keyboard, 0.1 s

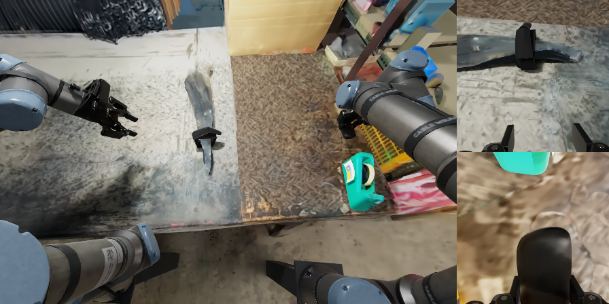R 496 654 452, 0 100 0, -100 0 -2, 49. L -327 547 377, 55 83 9, 16 0 -99, 61. Camera 761, 0 89 45, 100 0 0

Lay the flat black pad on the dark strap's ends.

R> a7 w4 q1 x41
